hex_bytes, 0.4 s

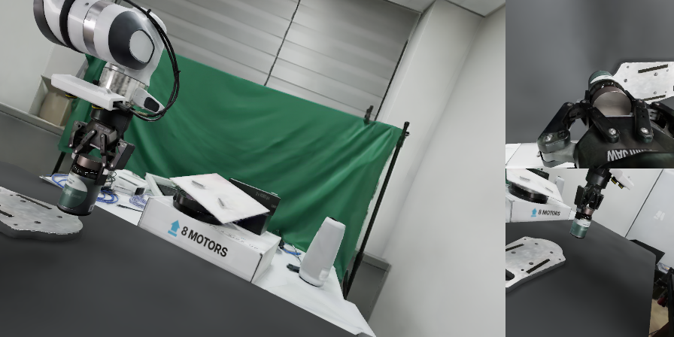R -303 156 594, 0 100 0, -97 -1 25, 63. Camera 327, 1 2 100, 93 -38 0

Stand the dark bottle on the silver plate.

779A3480C800800800BAD
